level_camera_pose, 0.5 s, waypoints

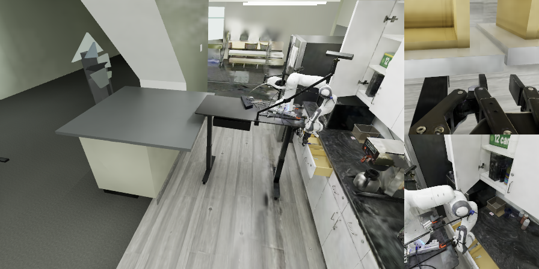R 1192 1413 1960, -14 98 -13, -21 -16 -96, 34. Camera 1355, 0 54 84, 100 0 0
R798853740486598487479484404034

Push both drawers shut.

R808853738495598481479480404033
